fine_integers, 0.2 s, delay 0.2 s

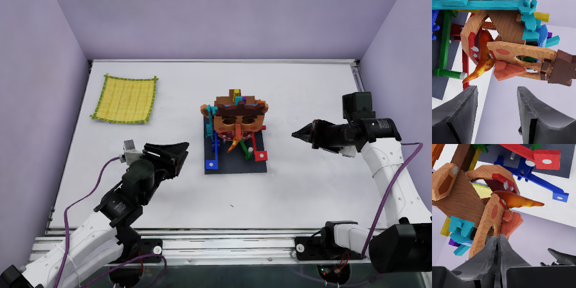R 276 -199 214, 41 40 -82, -91 22 -35, 0. L 243 134 199, 91 -34 -25, 22 -12 97, 35. Camera -164 54 954, 49 -2 -87, -2 -100 1
27617,-19897,21428,-16549,19137,536,0,24253,13412,19877,15918,10604,8677,3487

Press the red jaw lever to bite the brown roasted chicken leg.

27604,-19899,21396,-16551,19134,537,0,24120,13528,18279,16468,10839,8491,3484
